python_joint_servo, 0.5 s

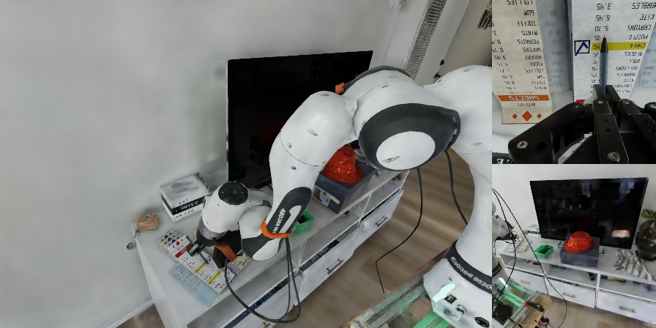R joints 60 54 -15 -104 -23 181 52, 512 -471 62, 19 -36 -91, 90 43 1, 7. Camera 644 51 731, -42 -74 -53, -89 46 5
arm.servo_j([1.043, 0.951, -0.264, -1.812, -0.400, 3.162, 0.899])
arm.gripper.move(0.007)

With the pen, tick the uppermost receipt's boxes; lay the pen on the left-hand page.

arm.servo_j([0.786, 0.950, 0.142, -1.550, -0.290, 2.548, 0.643])
arm.gripper.move(0.000)
